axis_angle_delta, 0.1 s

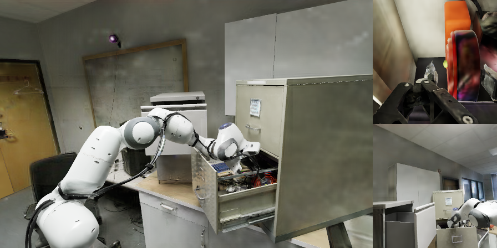R 723 -399 283, 36 -41 -84, 73 68 -2, 66. Camera -173 -562 784, 81 54 -23, 55 -84 -5

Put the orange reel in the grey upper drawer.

position: 0.9 -0.6 -0.8; rotation: 0.58 -0.81 0.07 1.1; gripper: 6.5
